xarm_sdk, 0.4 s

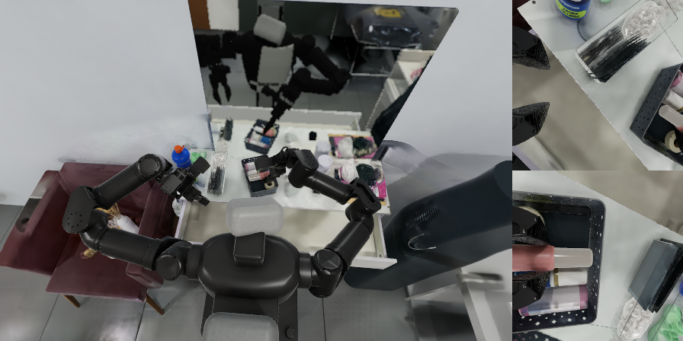R 475 -19 64, 16 42 -89, 90 31 31, 33. L 309 227 121, 26 -22 -94, -64 -76 0, 43. Camera -194 -28 1129, 55 3 -84, 7 -100 1
right.set_servo_cartesian([475.3, -19.3, 64.2, 160.7, -19.2, 115.4])
right.set_gripper_position(303)
left.set_servo_cartesian([309.3, 227.4, 121.1, 179.9, -20.0, -40.1])
left.set_gripper_position(395)

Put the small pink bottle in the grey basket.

right.set_servo_cartesian([479.4, -18.7, 61.2, 160.8, -19.2, 115.4])
right.set_gripper_position(205)
left.set_servo_cartesian([309.5, 227.4, 121.2, 179.9, -20.0, -40.1])
left.set_gripper_position(388)
